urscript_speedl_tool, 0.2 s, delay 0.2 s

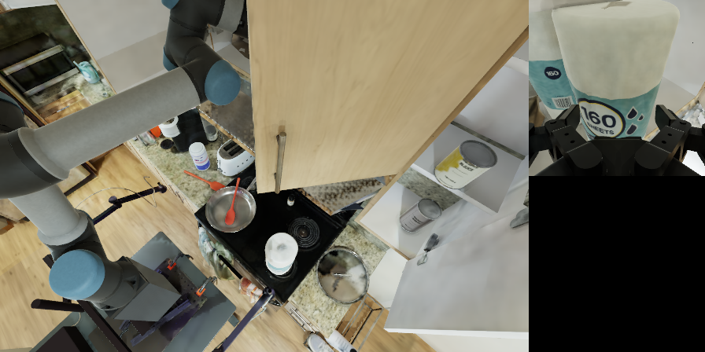R 75 337 600, 87 47 16, 18 1 -98, 85. Camera 1444, 0 85 53, 100 0 0

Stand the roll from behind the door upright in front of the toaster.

speedl(in_tool([0.008, 0.001, 0.017, 0.00, 0.00, 0.00]), a=5)
rq_move(0)
